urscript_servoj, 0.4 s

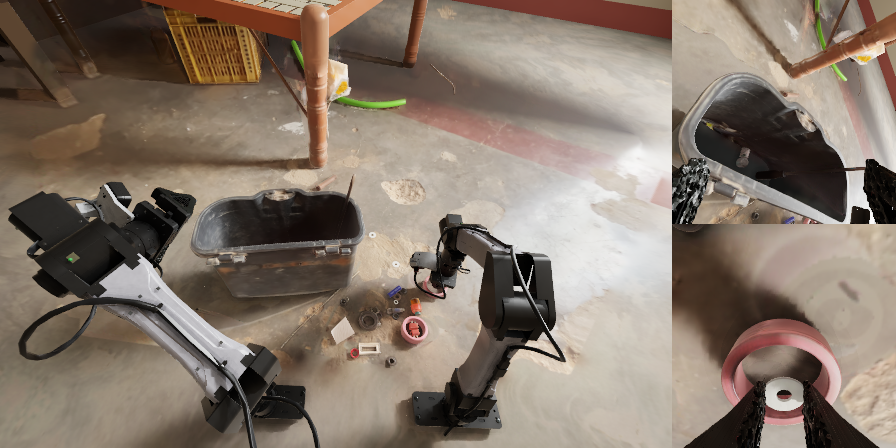R joints -2 108 69 -51 0 -74, 330 -242 35, 0 -1 -100, 95 -31 0, 24. L joints 58 74 106 -84 52 -10, 236 361 427, 87 -9 -49, 34 -62 71, 94. Camera -101 56 850, 62 2 -78, 4 -100 1
servoj([-0.0386, 1.8770, 1.2106, -0.8961, 0.0021, -1.2956]) # right
rq_move(189) # right
servoj([1.0181, 1.2986, 1.8585, -1.4575, 0.9124, -0.1665]) # left
rq_move(0) # left

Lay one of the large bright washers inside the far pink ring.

servoj([-0.0386, 1.8896, 1.2055, -0.8849, 0.0021, -1.2947]) # right
rq_move(211) # right
